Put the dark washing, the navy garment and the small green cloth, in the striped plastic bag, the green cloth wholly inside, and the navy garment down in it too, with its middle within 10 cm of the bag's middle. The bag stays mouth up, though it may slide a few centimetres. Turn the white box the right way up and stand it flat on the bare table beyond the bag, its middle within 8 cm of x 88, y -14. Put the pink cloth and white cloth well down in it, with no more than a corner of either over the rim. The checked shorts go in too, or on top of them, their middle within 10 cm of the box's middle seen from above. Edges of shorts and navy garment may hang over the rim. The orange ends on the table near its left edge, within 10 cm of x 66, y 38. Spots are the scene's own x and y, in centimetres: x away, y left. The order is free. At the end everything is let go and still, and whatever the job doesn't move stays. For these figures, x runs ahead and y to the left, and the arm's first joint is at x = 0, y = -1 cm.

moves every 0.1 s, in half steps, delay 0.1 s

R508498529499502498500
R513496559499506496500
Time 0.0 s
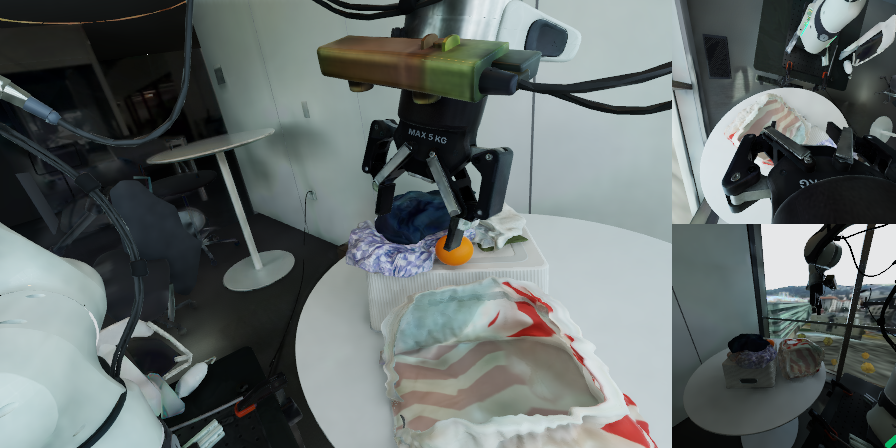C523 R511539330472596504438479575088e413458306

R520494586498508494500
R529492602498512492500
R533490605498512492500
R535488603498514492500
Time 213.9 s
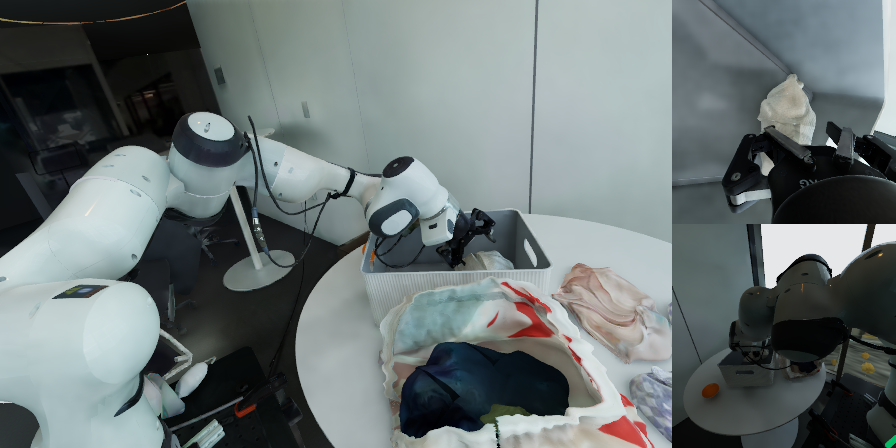C523 R569616432556581517578442523088e433522389

R515532500507500471500
R520520507507498478500e550516487
R523512510506498482500e556514483
R523510510506498482500
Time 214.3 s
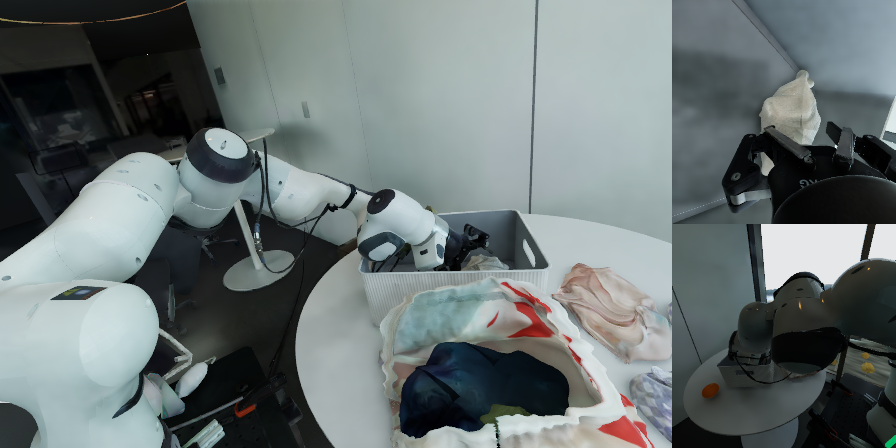C523 R569622430567572519569431521088e434527390

R515514511506498484500
R507522513504498484500
R506524515501498487500
R505524513497498488500
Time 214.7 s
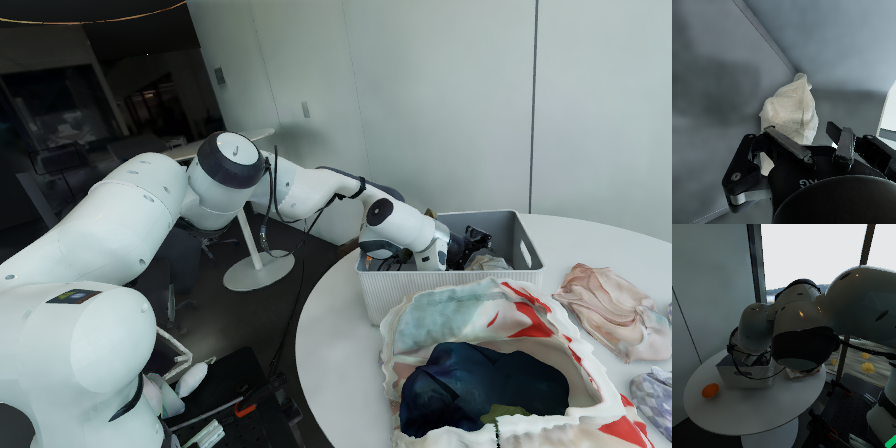C523 R571622430571567522565426517088e438529389

R503524512496498493500
R500526508497498495500
R498526507495498495500
R496526507495498495500
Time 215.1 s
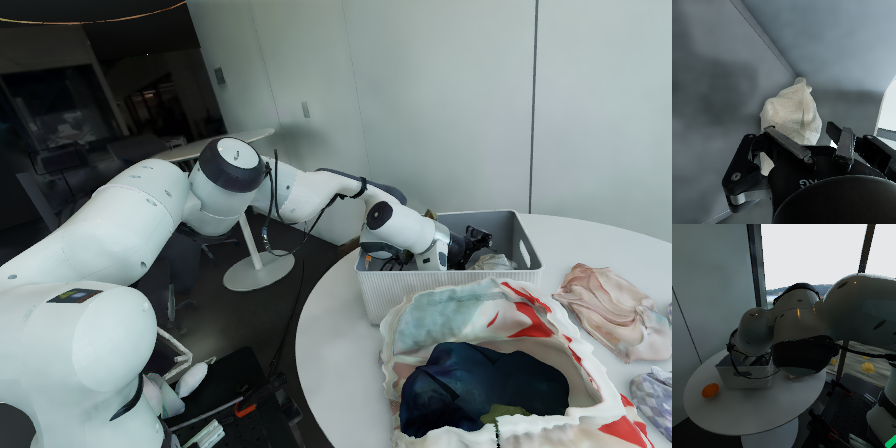C523 R572622431572565523563424517088e437532389

R495526505
R494524502
R494524500
R493522498
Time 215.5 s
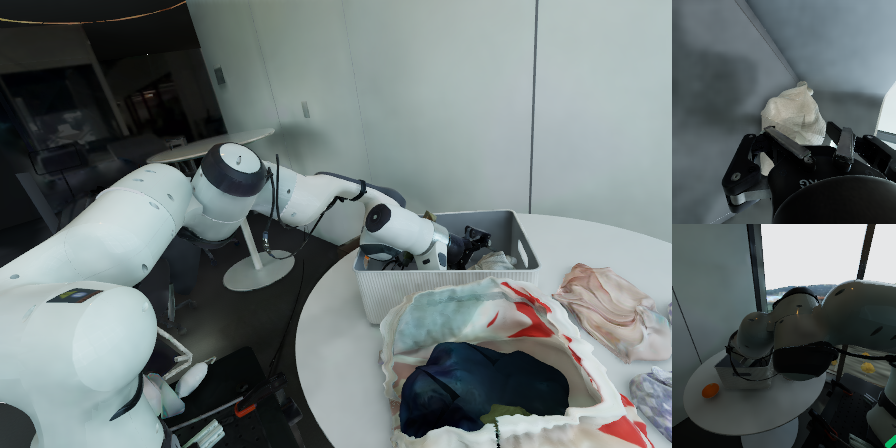C523 R572622432574564522561423519088e437534390

R491520496
R491520496
R491520496
R491520496
R471520491
R453518485
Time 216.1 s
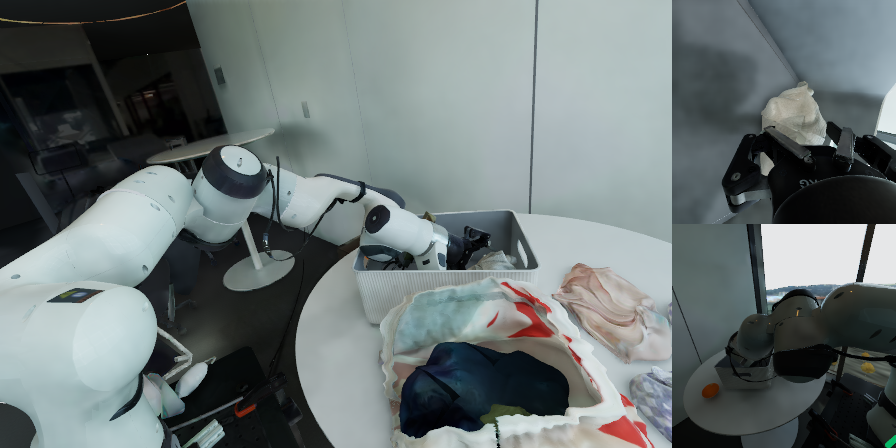C523 R572623432575563522560422519088e436535390

R435518480
R421518475500498506500
R429498475496498517500
R443480473493498529500
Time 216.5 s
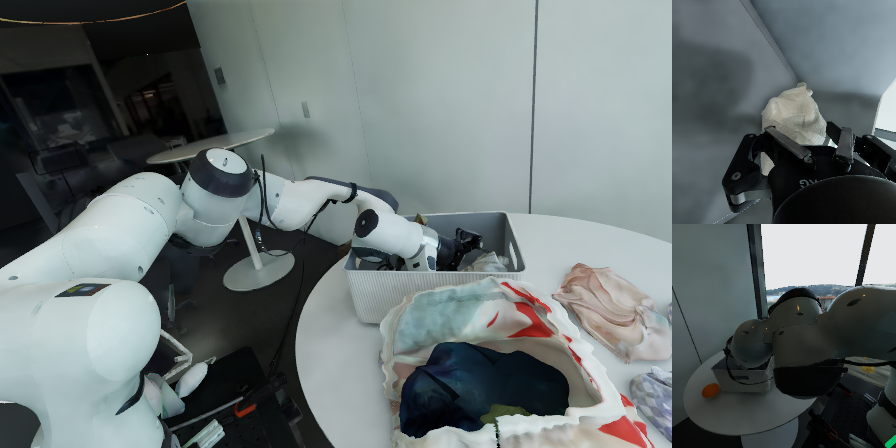C523 R566622431576561521558421519087e431535391

R460476475495500530500
R478458479502502531500
R482446488506502531500
R481444490505502528500e508386467
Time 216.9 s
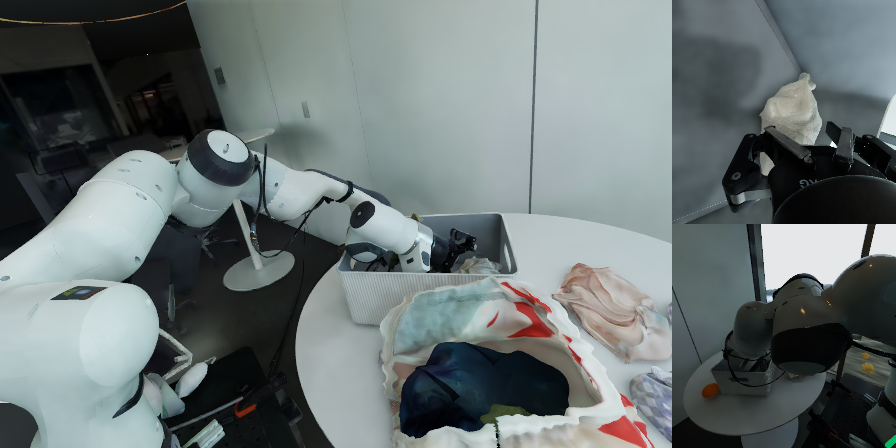C523 R563622429571568518564427524087e432526390

R477422490501502535500e463394479
R468426490499502535500
R467426484497506536500
R467444476499506527500
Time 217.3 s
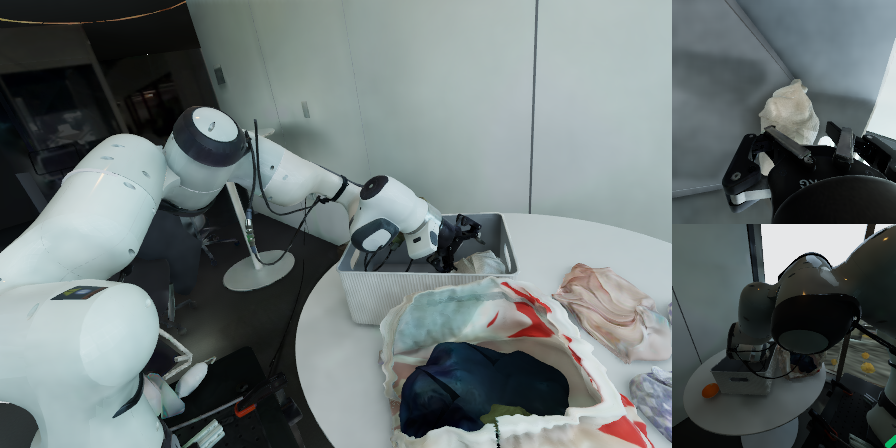C523 R564614432563576518571435526087e432517388

R474466470501506520500
R477482467502506516500
R482488470502506514500
R483486473501506512500
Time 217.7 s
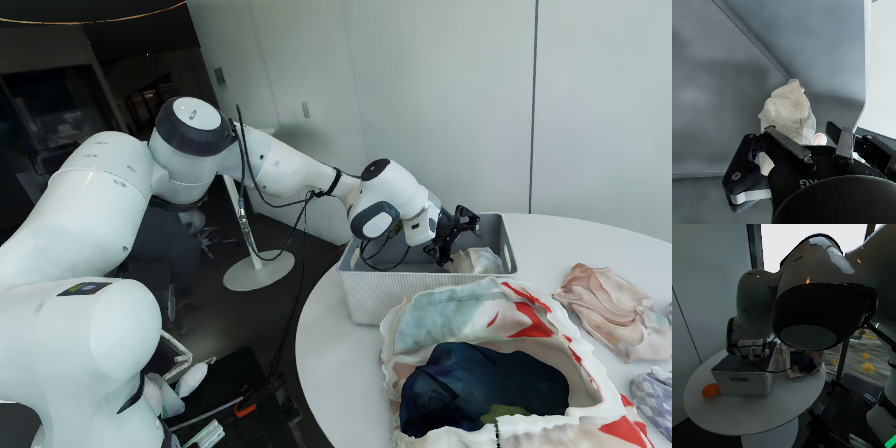C523 R562611431559579517575439526087e429513388

R484484477501504512500
R485480483503504510500
R489478490504502507500
R492478500505500505500
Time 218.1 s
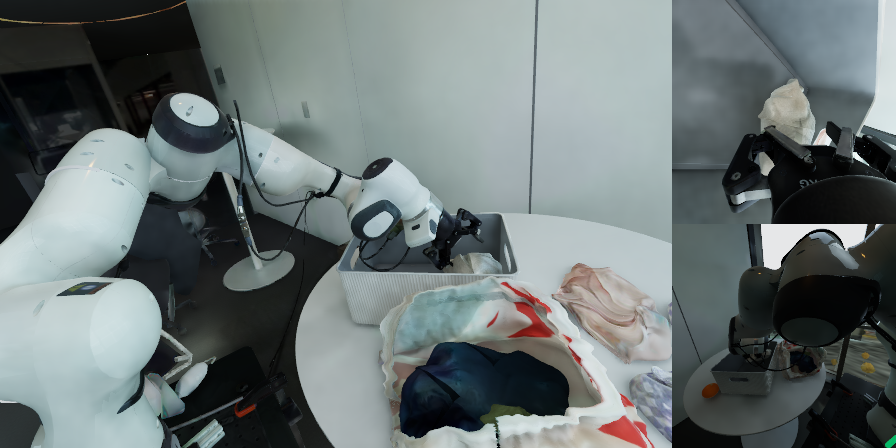C523 R561611428556581515577442525087e429511387

R495482505
R498492507
R500500506
R501506504
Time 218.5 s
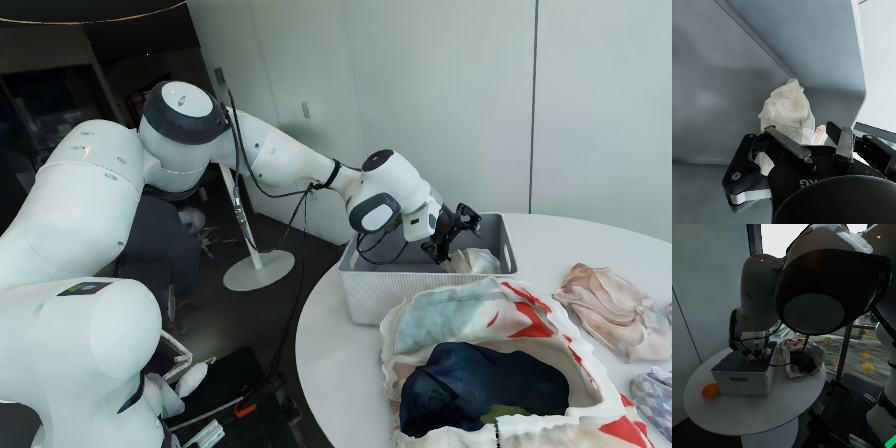C523 R560608428554582517579443523087e429507385

R502508501
R504506501
R508502500
R508500500
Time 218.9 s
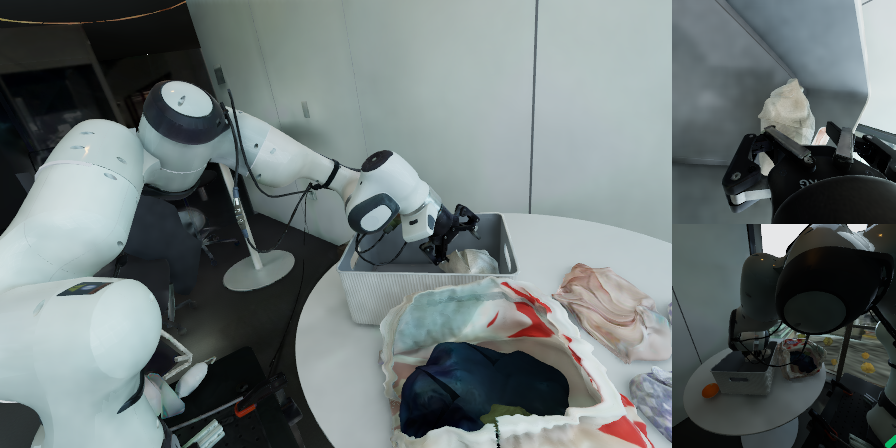C523 R559609428554583517579444524087e428507385

R510500499
R510500499
R510500499
R508500500
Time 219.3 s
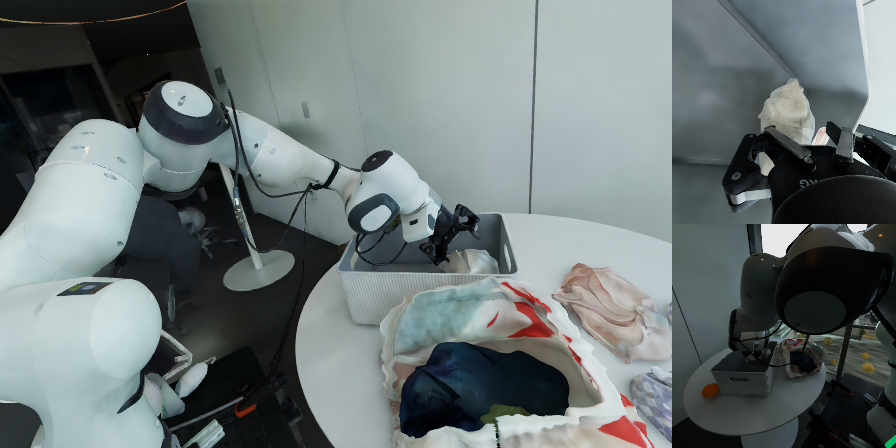C523 R559609428554583517579444524087e429507385

R508500500
R507500502
R505500505
R503500505
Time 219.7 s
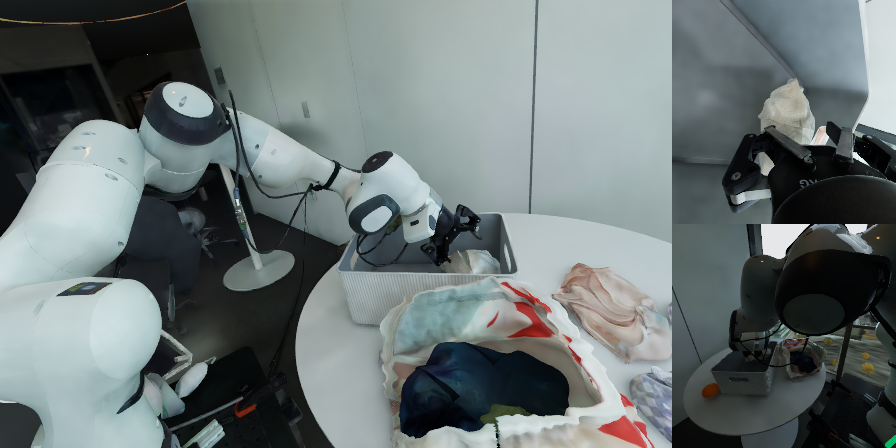C523 R560609428555582516578443524087e429508385

R501500504
hold
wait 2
R481502505505490513500
R464504511512480524500
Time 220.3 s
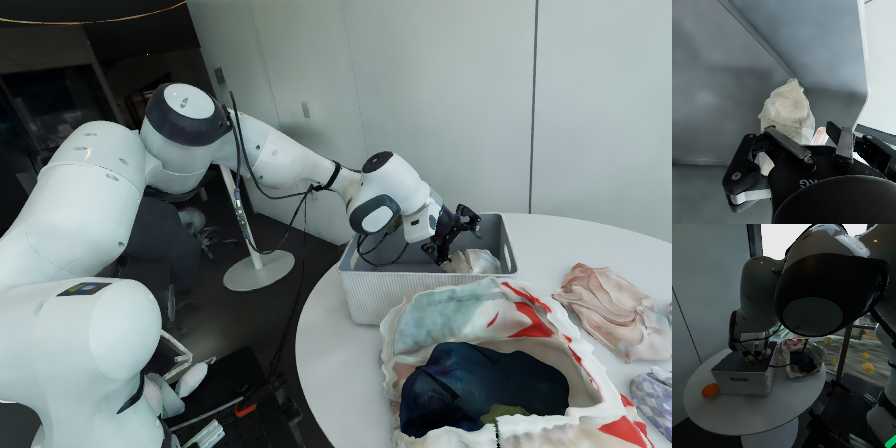C523 R560609428555582516578443525087e430508385

R446502516517468535500
R433494520521462542500
R426482523524458545500
R417478524525456547500
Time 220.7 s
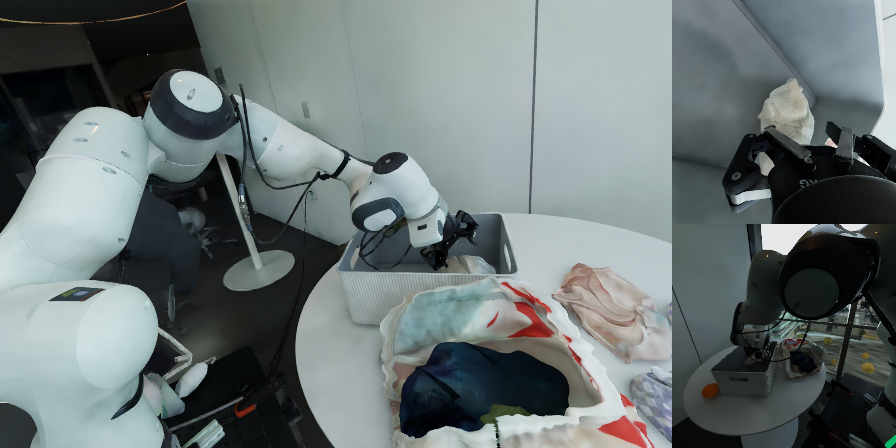C523 R556613430542587526581451532087e435503381

R409482522525456547500
R404488519522458546500
R401494515522458546500
R400498514520458544500
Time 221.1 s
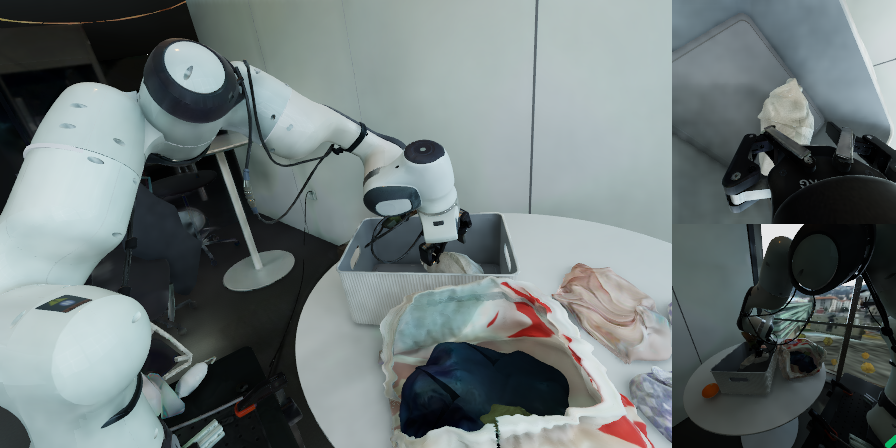C523 R548611433516589542582464544087e442495373

R404498513520458544500
R408498512520458544500
R412498510518458545500
R415500508515456544500
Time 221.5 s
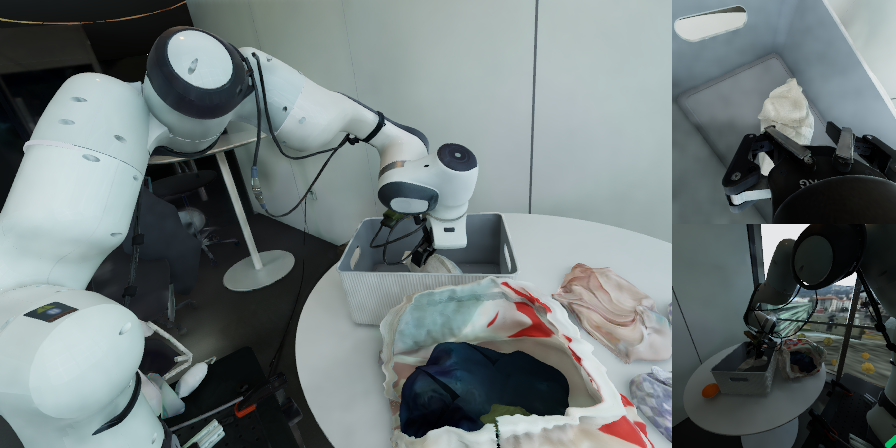C523 R537611436489584553578475557087e448493368

R423512506512460540500
R431526505509464535500
R447544501503474526500
R458554498496482517500
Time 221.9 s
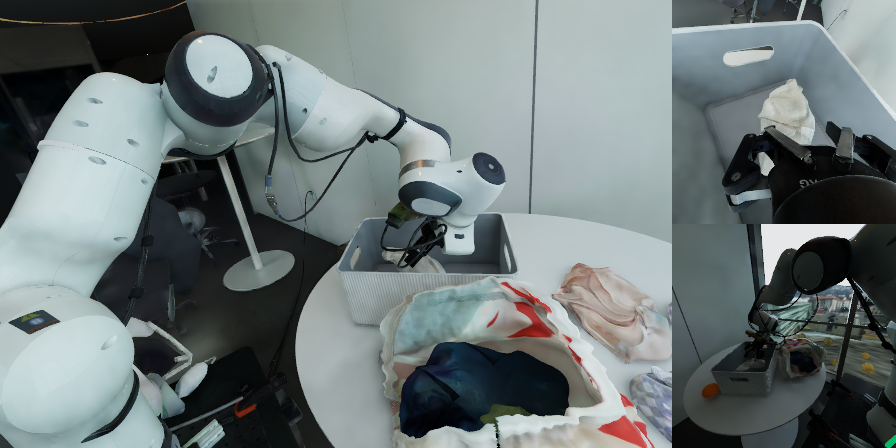C523 R529610439467575557571480567087e455496365

R466556496493488512500
R470554495492490510500
R472550495494492508500
R474548494496494507500
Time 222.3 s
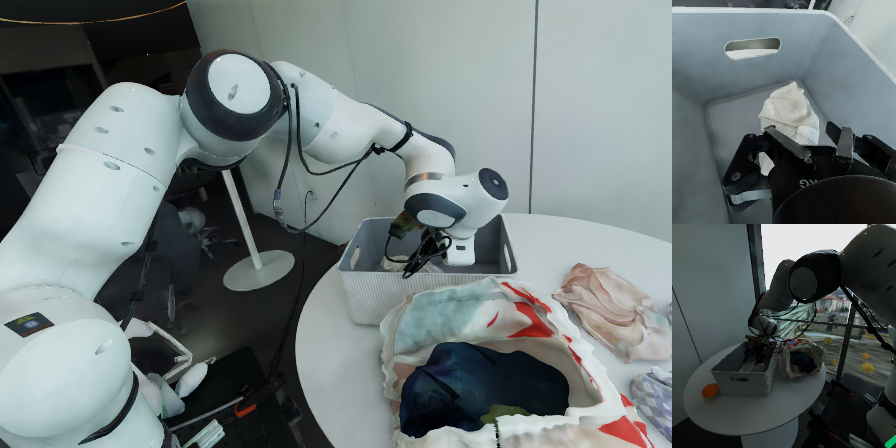C523 R526617439462574556569483570087e458501367

R476550494496496507500
R478550495496496507500
R482544494496498507500
R482544494496498507500
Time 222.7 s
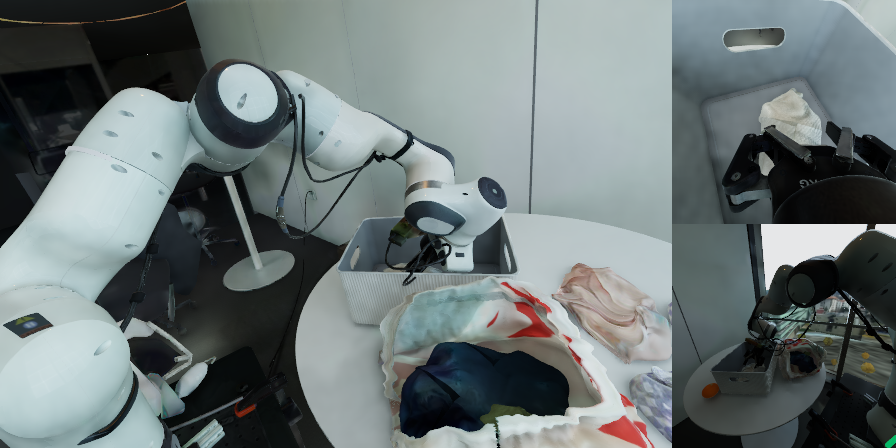C523 R525621440461574555568484571087e459503368

R484542494497498505500
R482540494497498505500
R484536496497498505500
R484536496497500505500
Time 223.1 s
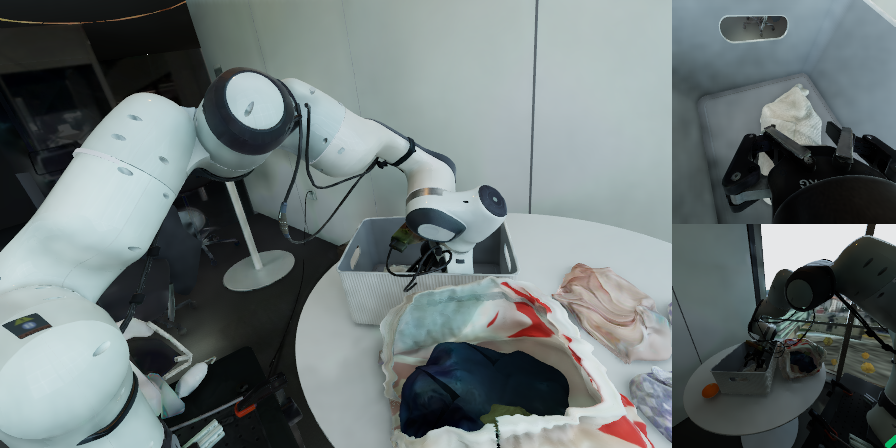C523 R525625440460574555568484572087e460506369

R484534496497500505500
R484536496
R484534496495500503500
R484528496495500503500
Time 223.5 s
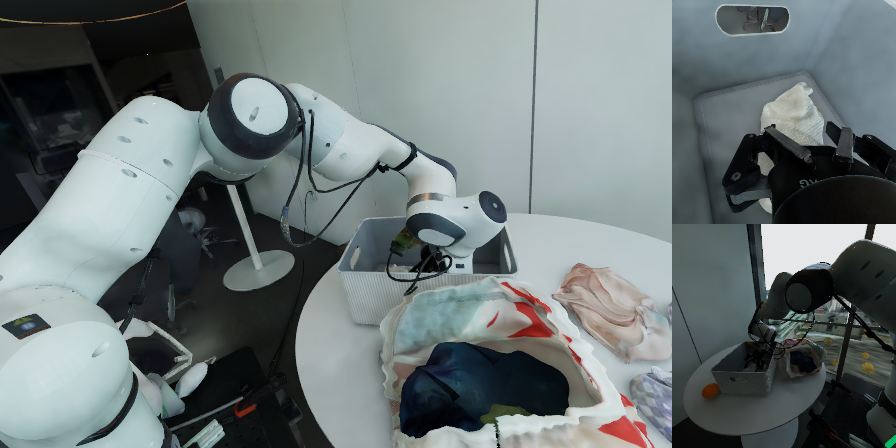C523 R525628440460573555568484572087e460507369

R484524496495500503500e506508498
R486520495e506506498
R486518493495498505500
R483516490495498505500
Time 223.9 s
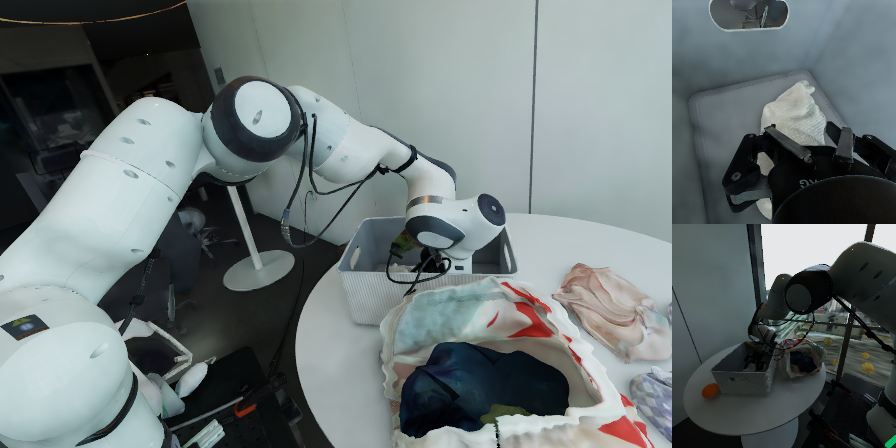C523 R525629441460573555568483571087e461508369

R482518488495498503500
R482518488493496504500
R485516489493496504500
R489512490495498503500
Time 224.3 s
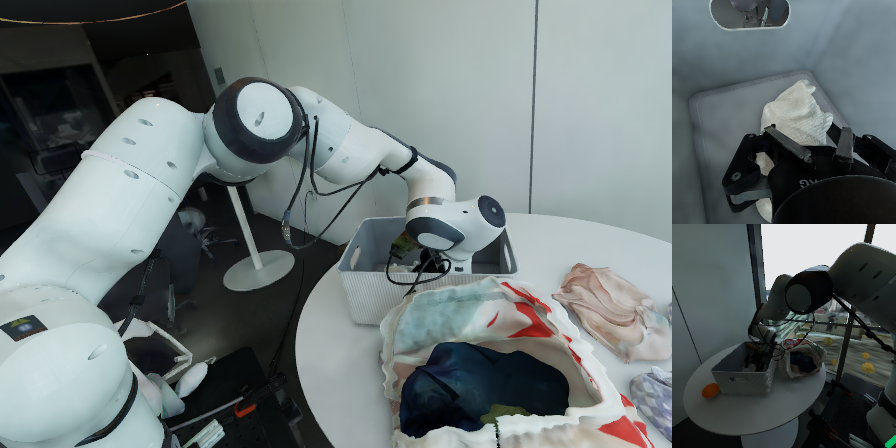C523 R524630440459573555568484572087e461508369

R492508492
R494506493
R497506495
R497504495
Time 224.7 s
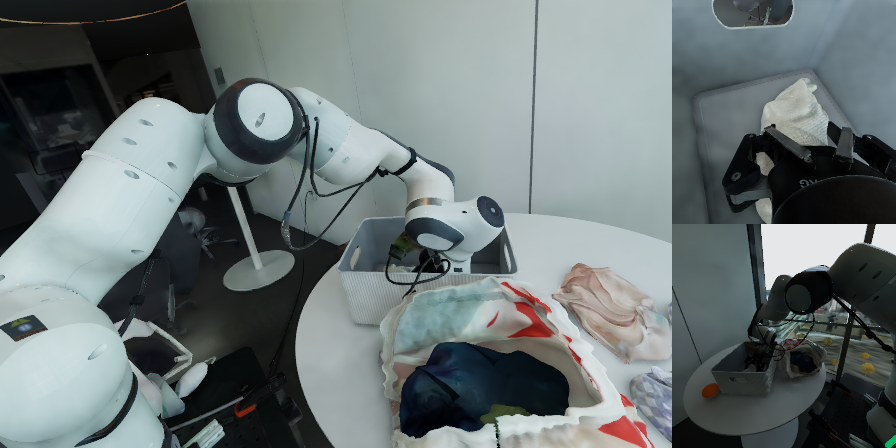C523 R523630440459574554568486572087e461508369

R497504495
R497502497
R497502497
R497502497
R497502497
R497502497
R497502497
R497502497
R497502497
R497502497
R497502497
R499490488
R499480480
R499464473498500499500
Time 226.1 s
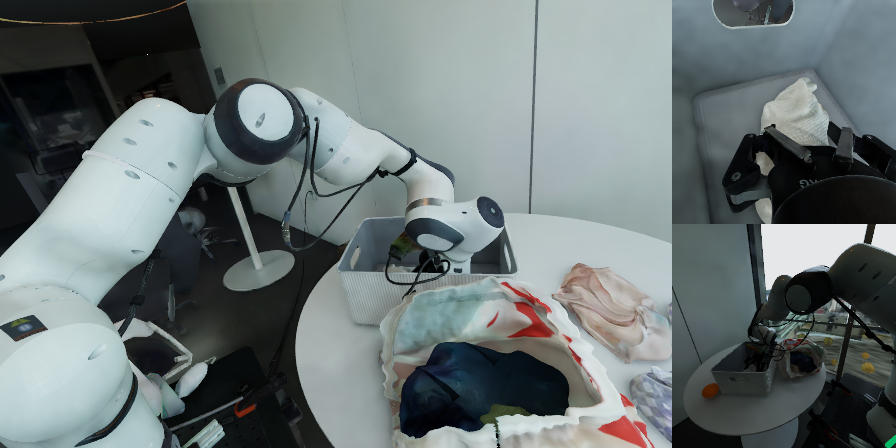C523 R523631440458574553568486572087e461508369

R500448469495502497500
R501426473490502492500
R501406481485504489500
R498394492484504488500
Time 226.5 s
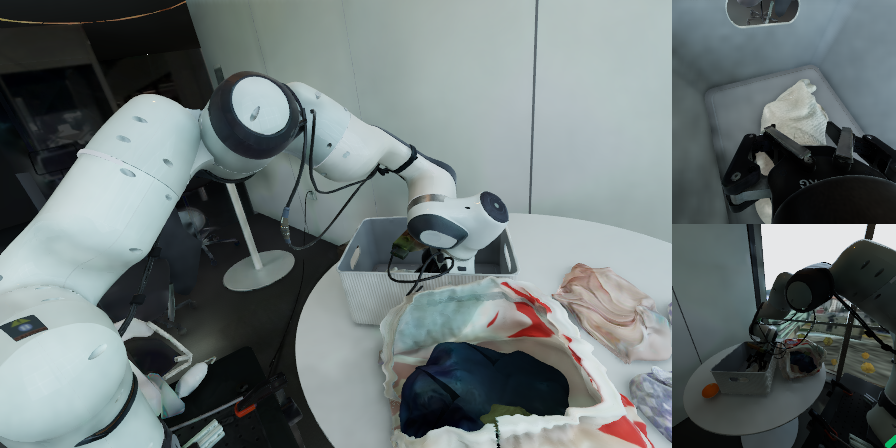C523 R524628435459576550567488573087e460506368

R496394499484506488500
R492418502491506490500
R492444500496506493500
R493464498499506496500
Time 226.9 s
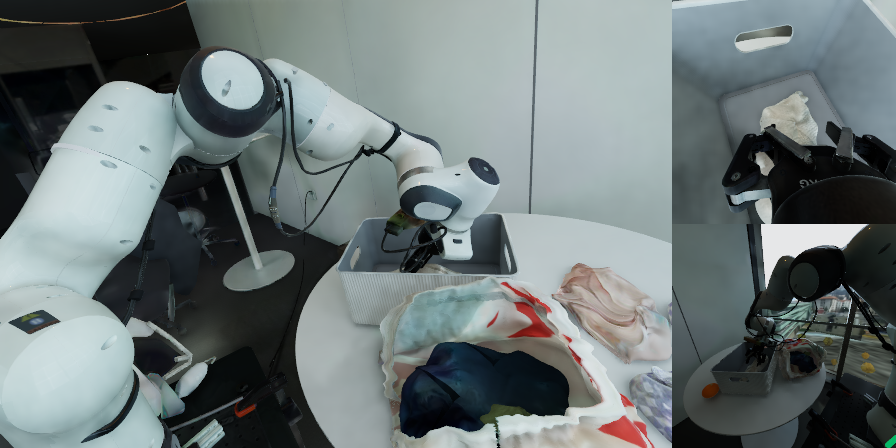C523 R525618435462582544567491574087e455499368

R497476495501506496500
R499476498501504496500
R499472502
R497472505
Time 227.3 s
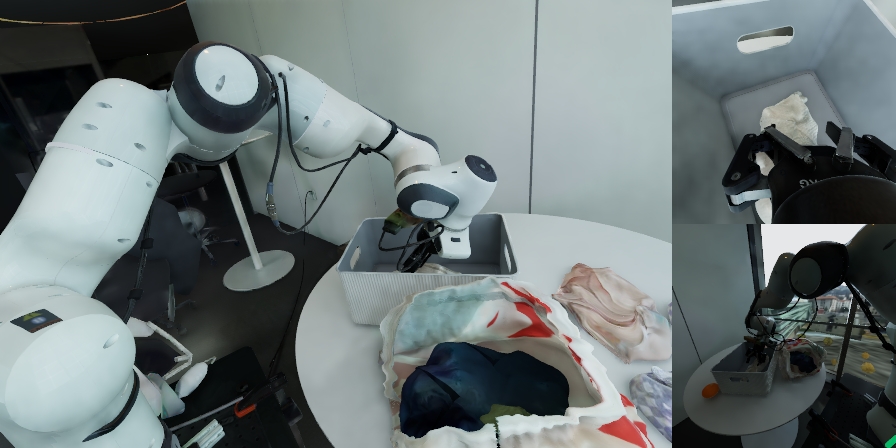C523 R525617434464583543567491573087e454497367

R495476505
R497486503
R498496501
hold
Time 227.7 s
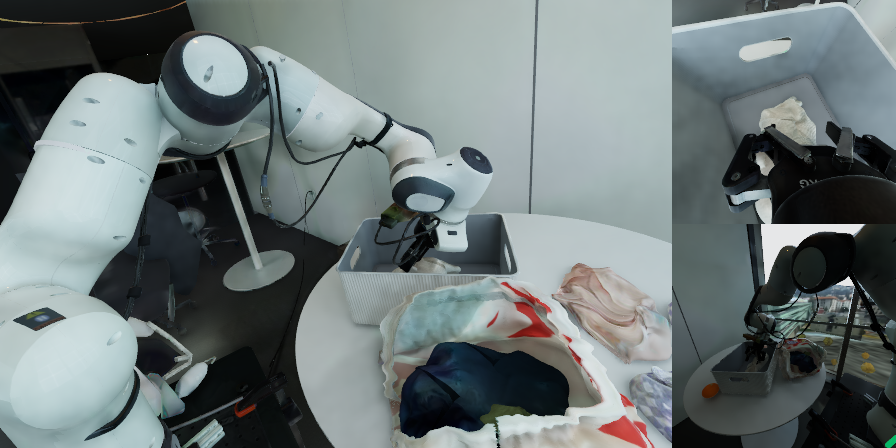C523 R524613434465583544568490573087e452495367

R502506499
R502506501
R505504503
R505504505
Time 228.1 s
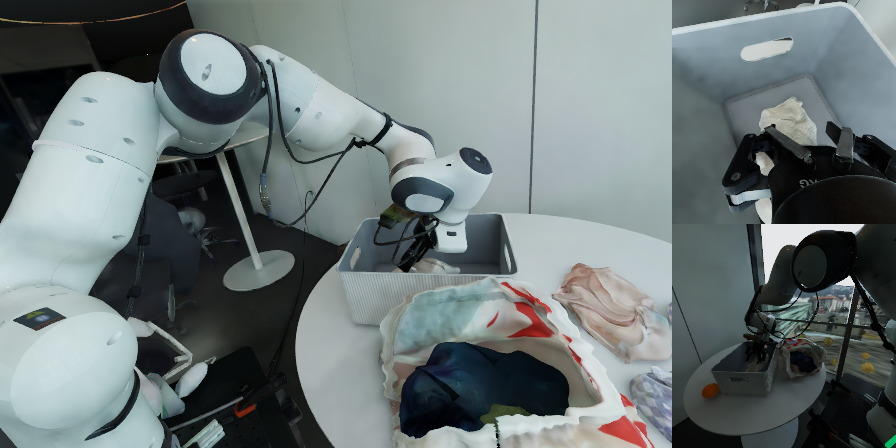C523 R524614434465583544568490573087e452494366

R505504505
R505504505
R505504505
R505504505
R505504505
R505502505
R503502503
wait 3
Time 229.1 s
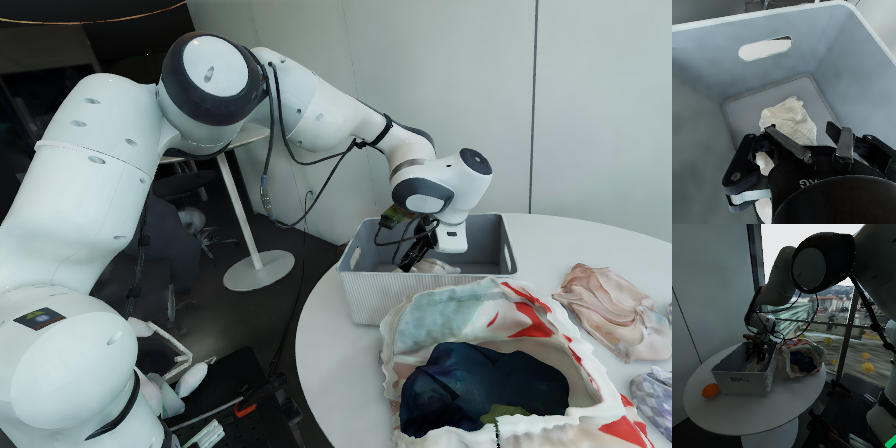C523 R524614434465583544568490573087e452495367

hold
hold
R518498497499512488500
R536496497496522476500
R544494495495532466500
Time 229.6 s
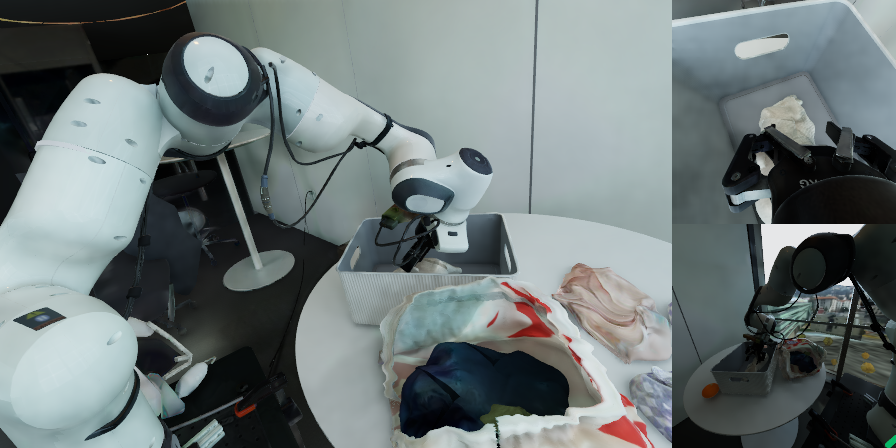C523 R527614435469584545570487571087e452495367

R538490494492536463500
R529484492492538461500
R526482489492538463500
R527480485492538463500
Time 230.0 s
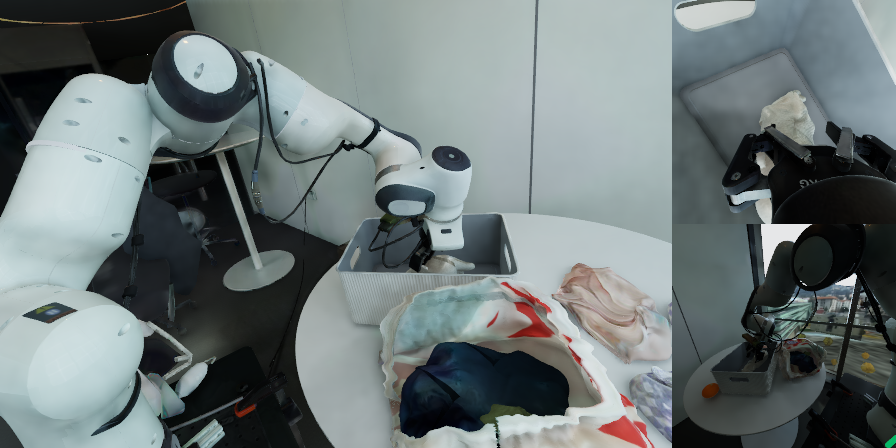C523 R537615436495589546577474558087e447494369

R530482482492538463500
R532482481492538463500
R534484481494538460500
R539488482492538461500
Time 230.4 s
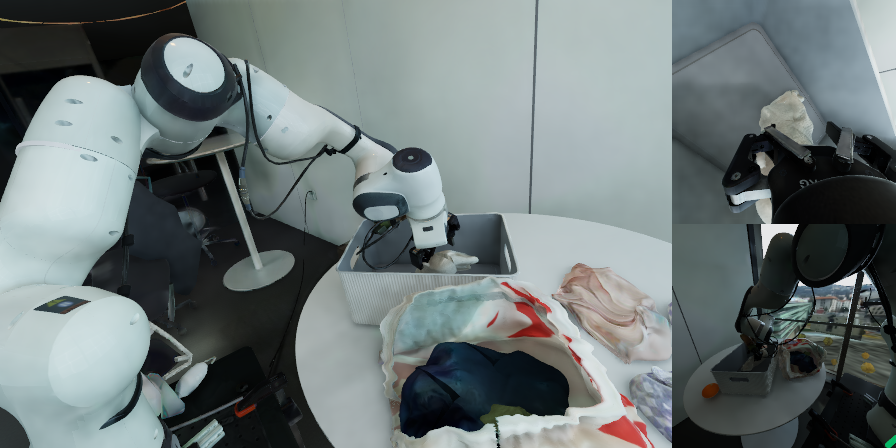C523 R544612435522588542580459544087e441493373

R543494483491540459500
R546496486491540459500
R552496493491538457500
R553502497491538457500
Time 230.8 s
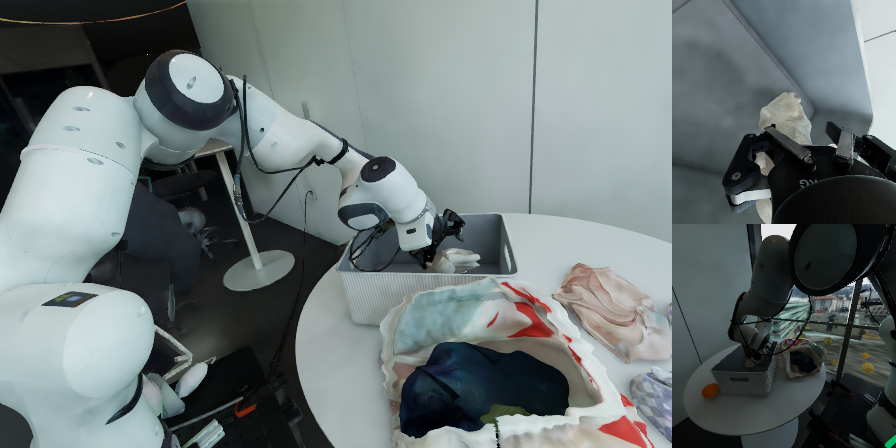C523 R551611433547582532578444529087e436498378

R552508501492536454500
R542526503497524455500e520596536
R533542508501512454500
R521552509505504462500e621550473
